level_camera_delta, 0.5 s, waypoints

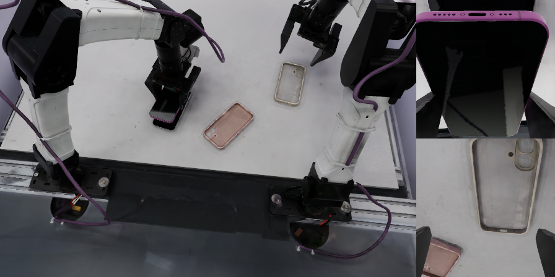R 259 594 530, -10 98 15, 92 15 -35, 93. L -106 649 413, -1 100 -3, 93 0 -35, 72. Camera 699, 0 91 41, 100 0 0

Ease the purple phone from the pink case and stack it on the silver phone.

R512538477480491488501 L502500501502498501459
